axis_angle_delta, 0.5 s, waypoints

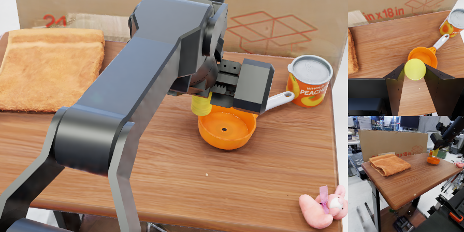R 558 -58 113, 52 -6 -85, -11 -99 0, 25. Camera 74 -113 630, 63 12 -77, 19 -98 0

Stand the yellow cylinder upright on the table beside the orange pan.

position: -1.0 7.0 -6.3; rotation: -0.01 -0.01 1.00 6.9; gripper: 0.0
